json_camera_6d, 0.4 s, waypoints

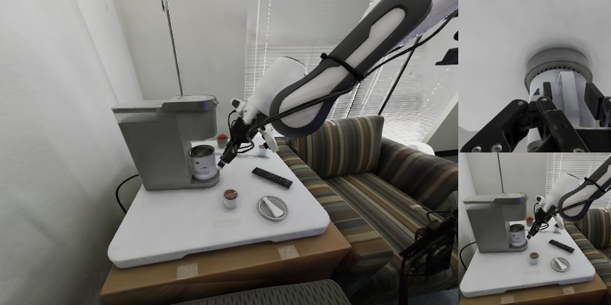R -23 30 512, -50 71 50, -14 50 -85, 41. Camera 375, -2 -86 -50
{"arm": {"position": [-0.023, 0.030, 0.512], "rotation": [0.854, 0.499, 0.148, -0.144, 0.499, -0.854], "gripper": 0.041}}

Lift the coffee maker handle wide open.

{"arm": {"position": [-0.028, 0.024, 0.507], "rotation": [0.850, 0.504, 0.151, -0.143, 0.499, -0.855], "gripper": 0.045}}
